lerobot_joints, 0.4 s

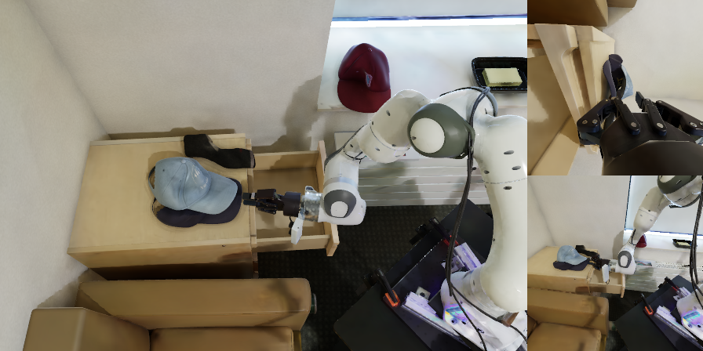R joints -15 59 23 -119 137 109 -104, 608 262 60, 74 67 -5, 4 3 100, 39. Camera 189 547 1196, 35 -29 -89, -64 -77 0
{"j1.pos": -15.2, "j2.pos": 58.8, "j3.pos": 23.2, "j4.pos": -119.5, "j5.pos": 137.2, "j6.pos": 109.0, "j7.pos": -104.3, "grip.pos": 44}

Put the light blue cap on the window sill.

{"j1.pos": -11.3, "j2.pos": 60.2, "j3.pos": 23.7, "j4.pos": -114.0, "j5.pos": 140.7, "j6.pos": 111.9, "j7.pos": -102.9, "grip.pos": 44}
